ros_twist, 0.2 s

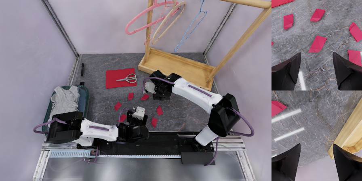R 293 -142 131, 34 -6 -94, 93 -14 35, 64. L 165 36 90, 91 -23 -35, -27 -96 -4, 62. Camera -99 27 857, 49 4 -87, 3 -100 -3

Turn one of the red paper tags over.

right_twist: {linear: {x: -0.041, y: -0.037, z: 0.003}, angular: {x: 0.40, y: -0.05, z: -0.56}}
right_gripper: {position: 0.064}
left_twist: {linear: {x: -0.060, y: -0.178, z: -0.078}, angular: {x: 0.06, y: -0.05, z: -0.25}}
left_gripper: {position: 0.062}
